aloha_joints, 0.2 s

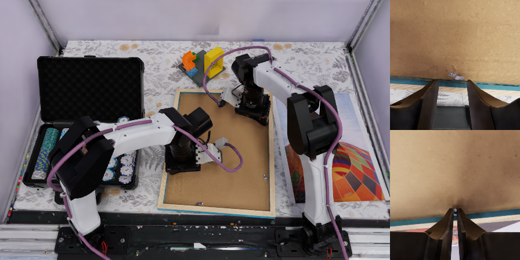R joints 22 125 101 -69 4 -50, 372 -195 47, -2 -9 -100, 96 -30 1, 7. L joints -49 105 70 -52 2 39, 217 83 35, 1 -7 -100, -100 -3 -1, 37. Camera -186 -5 929, 51 3 -86, 2 -100 -2
[-0.852, 1.831, 1.218, -0.910, 0.039, 0.681, 0.42, 0.379, 2.190, 1.760, -1.202, 0.078, -0.881, 0.08]

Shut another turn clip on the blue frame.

[-0.855, 1.865, 1.196, -0.881, 0.055, 0.675, 0.43, 0.379, 2.190, 1.760, -1.202, 0.078, -0.881, 0.00]
